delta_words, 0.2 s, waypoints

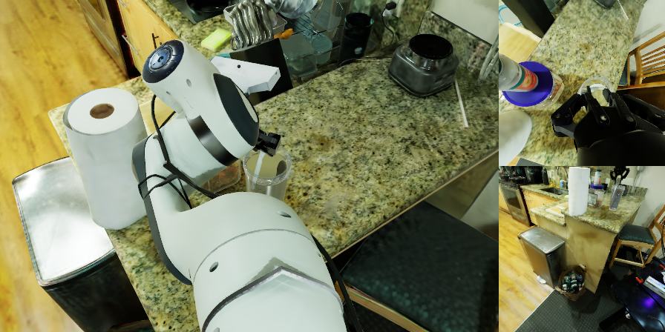R 24 614 558, 40 86 31, 82 -19 -54, 34. Camera 824, -1 77 64, 100 1 0

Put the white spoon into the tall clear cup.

R right 10 down 5 near 6 tipaway 2 cw 1 tipright 2 close 25
